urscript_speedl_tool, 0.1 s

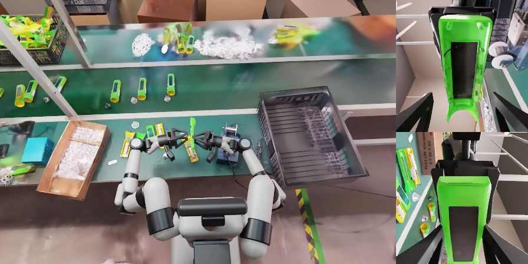R -24 1067 552, -99 0 15, -1 -100 -2, 40. L -69 1064 566, 98 1 22, -1 100 1, 61. Camera 1303, -1 87 48, 100 1 0

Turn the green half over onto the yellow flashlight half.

speedl(in_tool([-0.001, -0.030, 0.004, 0.26, 0.03, -0.13]), a=5) # right
rq_move(255) # right
speedl(in_tool([-0.001, -0.006, -0.063, -0.01, 0.01, 0.04]), a=5) # left
rq_move(72) # left
